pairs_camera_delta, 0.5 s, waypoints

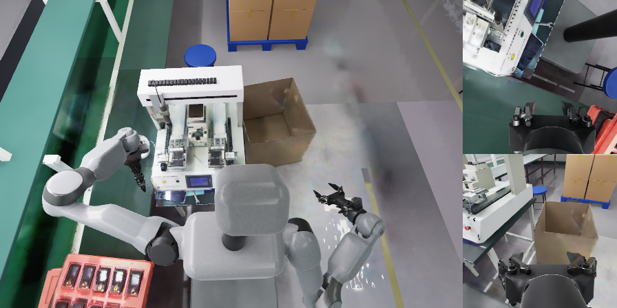R 446 165 1285, -34 -38 86, 91 -36 20, 89. L -429 159 1265, 3 74 67, 44 59 -67, 56. Camera 1462, -1 -46 -89

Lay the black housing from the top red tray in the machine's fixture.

L: position x=+7 y=+173 z=-107 rotation rx=+13.4 ry=-15.0 rz=-24.5 grip=-2
